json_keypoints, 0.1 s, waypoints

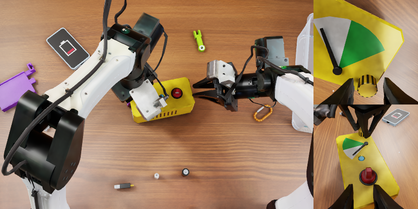R 313 -79 115, 8 90 -42, 100 -8 1, 20. L 325 76 81, 0 0 -100, -60 80 0, 29. Camera 19 35 906, 31 -2 -95, -1 -100 1
{"right": {"points": [303.5, -187.2, 165.8, 292.9, -77.2, 114.9, 332.8, -80.5, 115.2]}, "left": {"points": [325.0, 76.4, 201.3, 310.1, 95.8, 81.4, 339.2, 57.0, 81.3]}}

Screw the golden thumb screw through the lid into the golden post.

{"right": {"points": [302.8, -187.1, 165.6, 292.4, -77.2, 114.4, 332.0, -80.7, 114.3]}, "left": {"points": [325.9, 77.6, 202.6, 312.1, 96.6, 82.5, 341.1, 58.6, 82.7]}}
